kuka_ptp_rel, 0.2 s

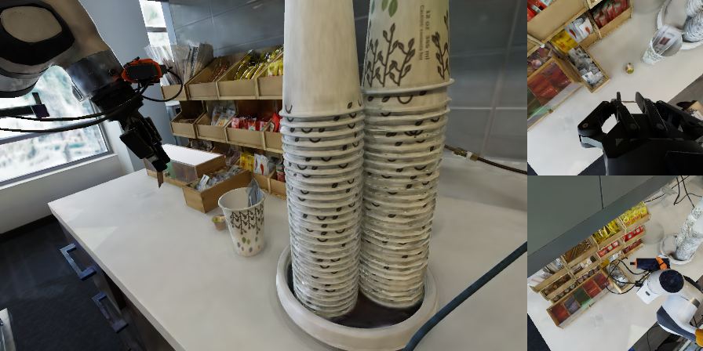R joints -3 -28 9 -154 -14 141 -125, 440 13 172, 28 -17 -95, -62 -78 -4, 39. Camera 209 -508 331, 66 65 -38, 66 -74 -11

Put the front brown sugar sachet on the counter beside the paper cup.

PTP_REL {A1 -0.43, A2 1.61, A3 -3.64, A4 0.53, A5 1.64, A6 -1.27, A7 -3.56}
GRIP(0.1)
